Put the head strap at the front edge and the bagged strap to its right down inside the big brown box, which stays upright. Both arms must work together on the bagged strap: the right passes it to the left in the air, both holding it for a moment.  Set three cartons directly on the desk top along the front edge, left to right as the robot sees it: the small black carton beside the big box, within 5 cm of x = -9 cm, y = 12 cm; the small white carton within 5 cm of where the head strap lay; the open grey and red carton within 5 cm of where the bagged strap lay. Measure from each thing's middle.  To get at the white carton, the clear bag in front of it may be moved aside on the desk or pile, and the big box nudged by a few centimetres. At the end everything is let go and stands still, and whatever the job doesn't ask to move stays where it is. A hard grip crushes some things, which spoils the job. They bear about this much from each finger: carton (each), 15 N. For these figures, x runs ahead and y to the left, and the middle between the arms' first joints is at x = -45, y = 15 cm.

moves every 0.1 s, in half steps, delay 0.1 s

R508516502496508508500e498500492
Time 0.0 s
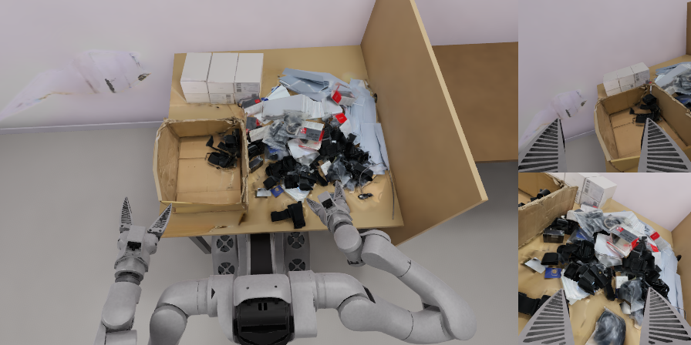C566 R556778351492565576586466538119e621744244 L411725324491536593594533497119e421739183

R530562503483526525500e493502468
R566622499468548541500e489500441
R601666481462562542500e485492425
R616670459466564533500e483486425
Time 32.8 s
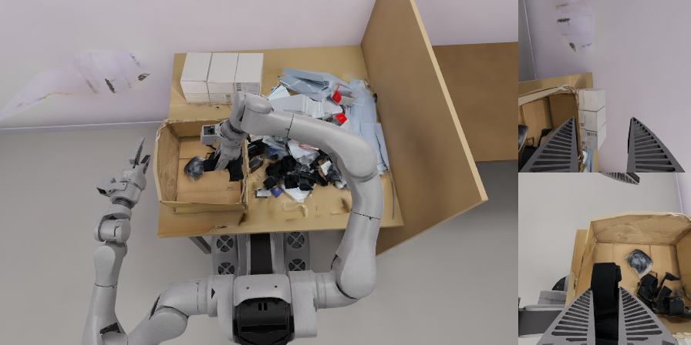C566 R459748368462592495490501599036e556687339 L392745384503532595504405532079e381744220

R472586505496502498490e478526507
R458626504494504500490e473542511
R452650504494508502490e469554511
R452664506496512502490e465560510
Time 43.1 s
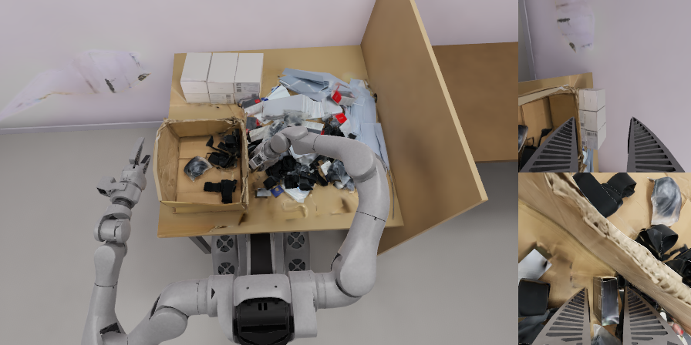C566 R489817401463592514441465573053e577704338 L392745384503532595504405532079e381744220

R484526505
R488516503
R494506502500500500495
R496500502500500500495
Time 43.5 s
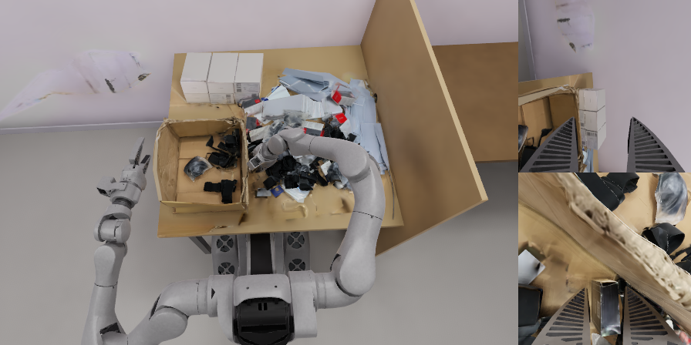C566 R488821401463592514441465573051e575707339 L392745384503532595504405532079e381744220

R498498502500500500495
R498498502500500500495
R498496502500500500495
R500498500500500500495
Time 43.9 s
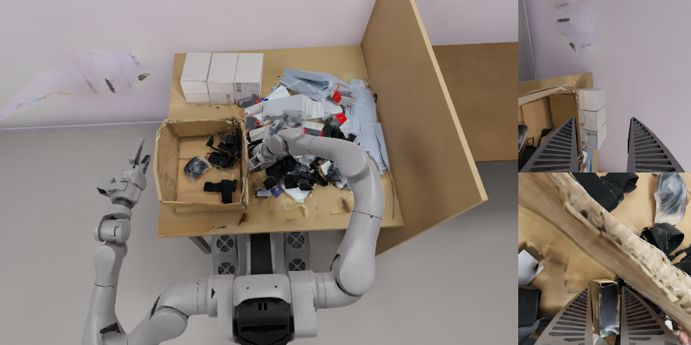C566 R487821402463592514441465573042e574707339 L392745384503532595504405532079e381744220

R500500500500500500495
R500498500500500500495
R500500500500500500495
R500500500500500500495
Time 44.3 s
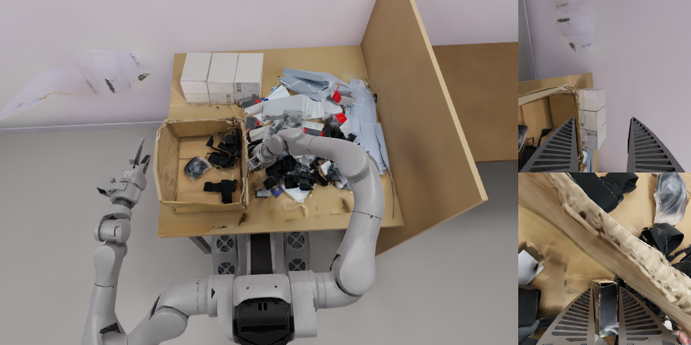C566 R487821402463592514441465573034e574707339 L392745384503532595504405532079e381744220

R500500500500500500495
R500500500500500500495
R500500500500500500495
R500500500500500500495
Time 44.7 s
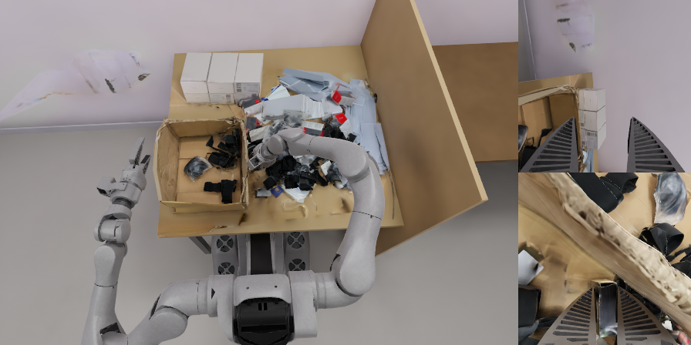C566 R487821402463592514441465573031e574707339 L392745384503532595504405532079e381744220

R500500500500500500508
hold
hold
hold
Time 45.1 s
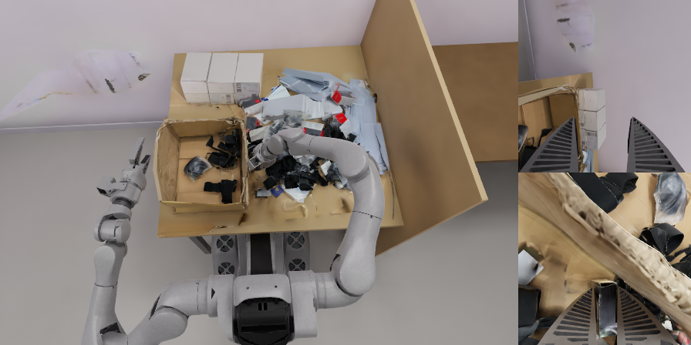C566 R487821402463592514441465573031e575706339 L392745384503532595504405532079e381744220

R502486494
R503474488
R509456486
R513448485
R521438479
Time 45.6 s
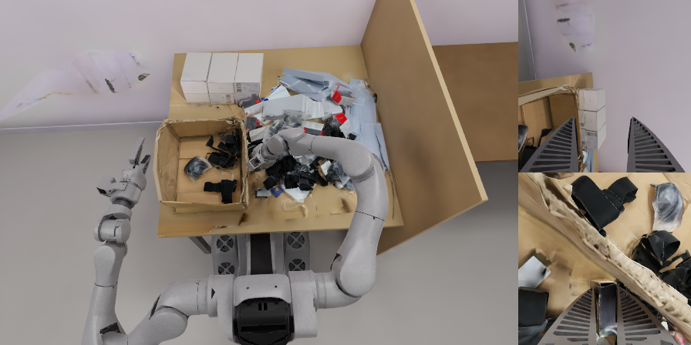C566 R488814398462592513440465572031e578701337 L392745384503532595504405532079e381744220

R527430471
R538424464502494500500
R544422458502486500500
R544432458502476502500
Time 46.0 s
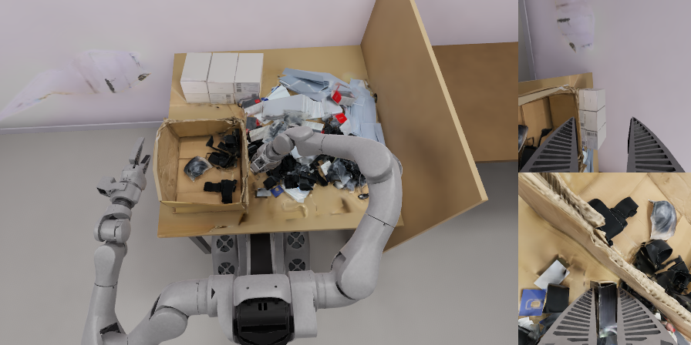C566 R494802389462592511437466569031e586692332 L392745384503532595504405532079e381744220

R542442460502472502500
R544450456500468500500
R544450454500466500500
R540456462502470502500
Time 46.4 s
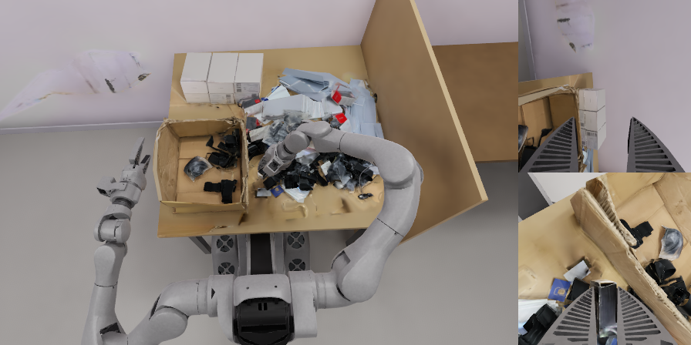C566 R503792380461592502423466553031e594687326 L392745384503532595504405532079e381744220

R535460470502474502500
R525470479500482500500
R519480487500488500500
R510490496
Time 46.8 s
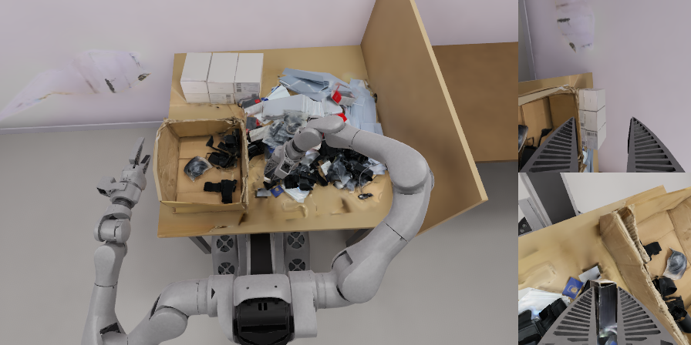C566 R508786375460592497416465541031e598686323 L392745384503532595504405532079e381744220

R506494502
R504498504
R504498502
R502498502
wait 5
R495508486498496500500e502510502
R484530447496482500500e506536508
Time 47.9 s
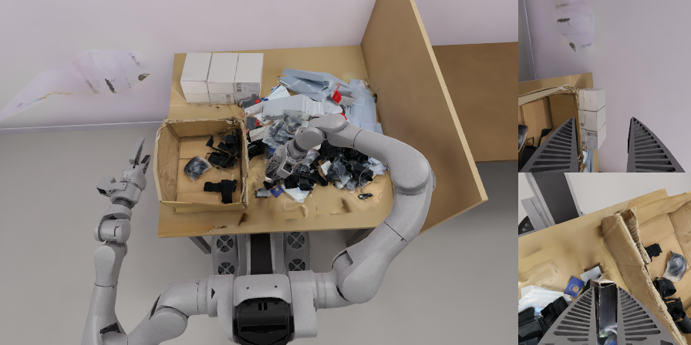C566 R508786375460592497415465540031e599688323 L392745384503532595504405532079e381744220

R472558401492466502500e509570512
R474578369488458503500e513600513
R484582363490454504500e518616505
R498580378496458502500e518616495
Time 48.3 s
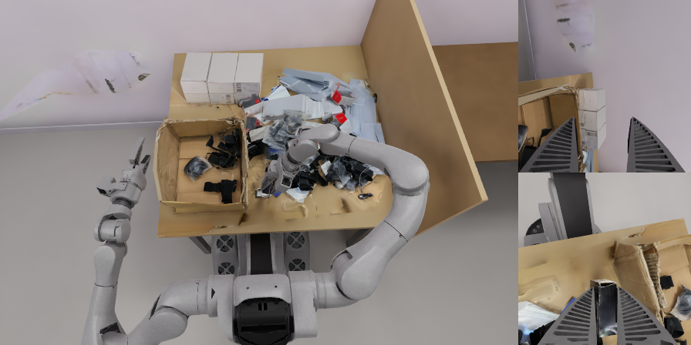C566 R503796356462591484408465515031e601701324 L392745384503532595504405532079e381744220

R508572402500466500500e519606485
R515558429500474500500e517584481
R514540453500484500500e511554484
R507522474498494500500e506526490
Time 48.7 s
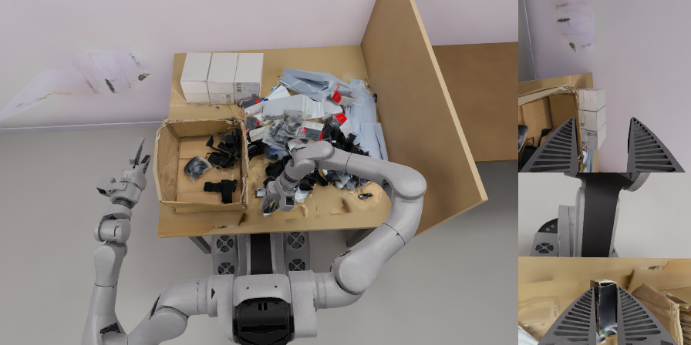C566 R505807343466592479406465496031e603717322 L392745384503532595504405532079e381744220

R501508488
R498502494
hold
hold
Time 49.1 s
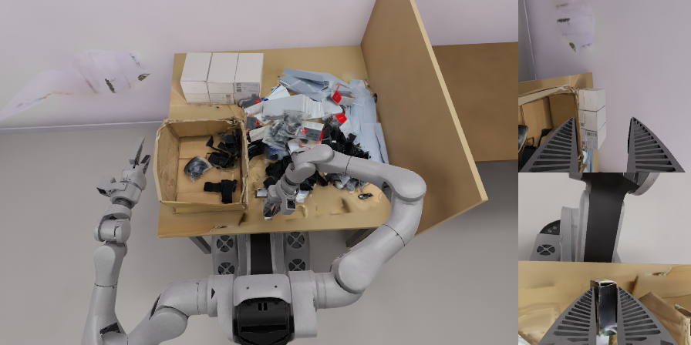C566 R505808342466592479406465496031e604719322 L392745384503532595504405532079e381744220

R498512500
R500524502
R498530504
R498532502
R498532500
